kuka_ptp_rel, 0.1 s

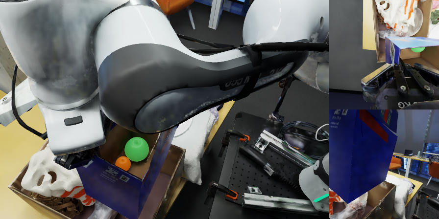R joints 9 35 42 -55 -25 86 -135, 597 381 574, 7 1 -100, -5 -100 -1, 7. Camera 371 536 1010, 26 -57 -78, -91 -41 0

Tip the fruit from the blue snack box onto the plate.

PTP_REL {A1 -0.06, A2 -0.04, A3 0.03, A4 -0.10, A5 0.02, A6 0.05, A7 0.03}
GRIP(0.0)
